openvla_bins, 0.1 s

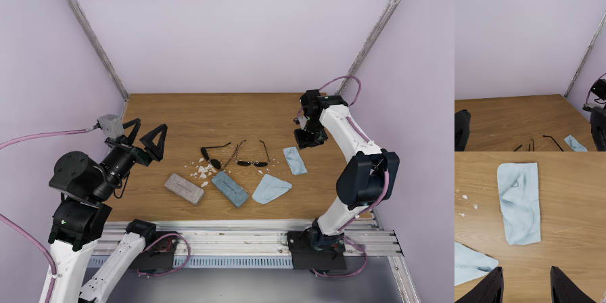R 307 -22 824, 11 45 89, 98 -20 -2, 35. L -195 -62 522, 44 -79 43, 85 21 -49, 91. Camera 852, 0 -51 -86

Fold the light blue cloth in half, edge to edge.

128 128 127 128 127 128 102 128 128 128 128 128 128 255
